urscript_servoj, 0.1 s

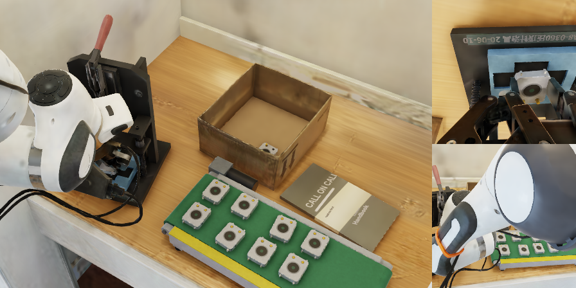R joints 15 30 4 -127 -10 178 11, 592 227 57, 32 15 -93, -32 95 5, 38. Camera 149 -369 899, 54 40 -74, 59 -81 0
servoj([0.2556, 0.5300, 0.0737, -2.2124, -0.1722, 3.1055, 0.1835])
rq_move(145)

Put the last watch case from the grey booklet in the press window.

servoj([0.3228, 0.5386, 0.0130, -2.2125, -0.1855, 3.1155, 0.2127])
rq_move(197)
